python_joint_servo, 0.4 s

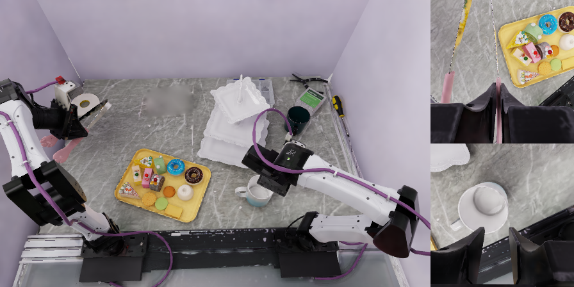R joints 53 65 56 -75 28 82, 144 -190 152, 42 -21 -88, -49 -87 -3, 36. L joints 33 89 94 -86 43 63, 279 376 257, 47 -52 -72, -60 -78 17, 5. Camera -192 7 941, 52 -3 -85, -3 -100 2
right.servo_j([0.931, 1.134, 0.975, -1.316, 0.484, 1.435])
right.gripper.move(0.036)
left.servo_j([0.577, 1.557, 1.635, -1.505, 0.758, 1.104])
left.gripper.move(0.005)

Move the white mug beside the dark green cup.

right.servo_j([0.942, 1.121, 0.863, -1.288, 0.455, 1.520])
left.gripper.move(0.000)
